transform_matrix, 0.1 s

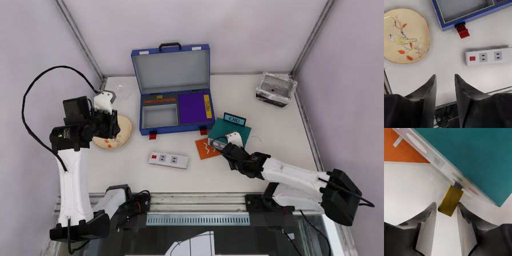R 180 -174 56, 65 7 -76, 30 -94 17, 26. L 216 305 288, 68 -17 -71, -25 -97 -1, 22. Camera -179 -3 962, 50 3 -86, 0 -100 -3
right matrix: 0.701 0.301 0.646 0.180 0.338 -0.939 0.070 -0.174 0.627 0.170 -0.760 0.056; gripper: 0.026
left matrix: 0.688 -0.252 0.680 0.216 -0.185 -0.968 -0.172 0.305 0.702 -0.008 -0.713 0.288; gripper: 0.022

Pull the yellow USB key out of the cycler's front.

right matrix: 0.663 0.348 0.663 0.187 0.323 -0.932 0.166 -0.142 0.675 0.104 -0.730 0.075; gripper: 0.000
left matrix: 0.689 -0.252 0.680 0.216 -0.185 -0.968 -0.171 0.305 0.701 -0.008 -0.713 0.288
